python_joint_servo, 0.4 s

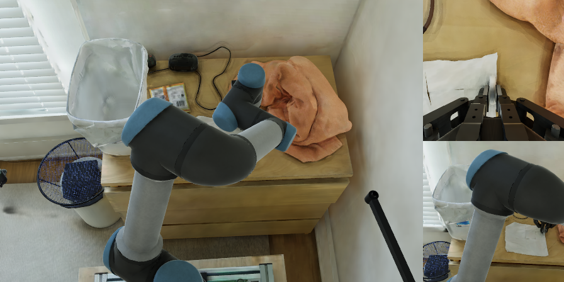R joints -216 -64 110 -136 -90 -36, 532 -217 24, -1 0 -100, 2 -100 0, 9. Camera -198 -68 1357, 45 -2 -89, -5 -100 0
arm.servo_j([-3.762, -1.110, 1.918, -2.374, -1.572, -0.636])
arm.gripper.move(0.009)

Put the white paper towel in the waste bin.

arm.servo_j([-3.749, -1.121, 1.889, -2.336, -1.580, -0.621])
arm.gripper.move(0.000)
